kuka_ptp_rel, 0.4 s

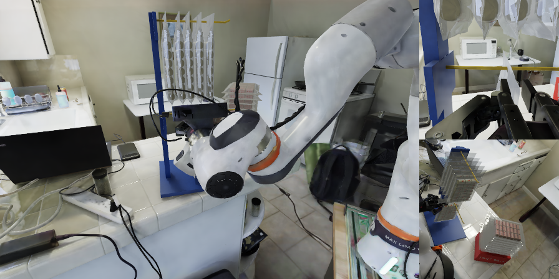R joints 1 13 38 -120 -101 89 -50, 625 140 243, 69 -72 2, -72 -69 0, 21. Camera 264 652 466, 46 -78 -42, -86 -51 0

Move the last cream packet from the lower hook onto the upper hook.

PTP_REL {A1 -0.33, A2 -0.11, A3 0.23, A4 0.00, A5 0.07, A6 0.34, A7 -0.24}
GRIP(0.1)
